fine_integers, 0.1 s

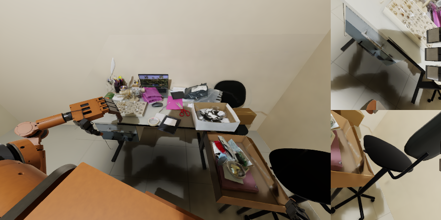R 357 -440 71, 79 -1 -61, 31 86 39, 114, tips -129 -30 147, -226 -162 111, -204 -195 108, -176 -221 95. L 375 542 146, -4 19 -98, 97 26 1, 97, tips -132 45 139, -189 156 122, -165 186 120, -137 210 109. Base. Head 22 38. Camera 78 20 644, 73 30 -62, 38 -93 -1
35677,-43992,7139,5884,21634,2779,11400,-12897,-2992,14721,-22630,-16224,11126,-20390,-19500,10795,-17598,-22089,9513,37488,54204,14629,-18125,-23722,-1933,9729,-13206,4522,13915,-18913,15601,12180,-16514,18610,12018,-13659,20980,10865,0,0,0,3835,6621

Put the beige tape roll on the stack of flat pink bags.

35664,-43999,7140,5902,21629,2768,11400,-12891,-2992,14722,-22545,-16175,11195,-20380,-19494,10804,-17588,-22082,9522,37500,54211,14632,-18113,-23726,-1955,9654,-13209,4509,13922,-18995,15667,12134,-16499,18597,12028,-13626,20950,10886,969,-179,-178,3833,6606
